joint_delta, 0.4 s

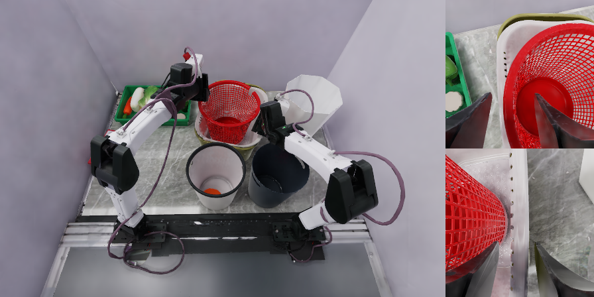R joints 22 87 62 -17 21 36, 396 -180 170, 78 -5 -62, -26 -93 -25, 45. L joints -26 108 98 -15 -2 -9, 503 70 273, 84 -35 -42, -33 -93 14, 53. Camera -124 6 864, 51 -2 -86, -1 -100 2

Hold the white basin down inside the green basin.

R491501501503486486499 L503520498506499498501
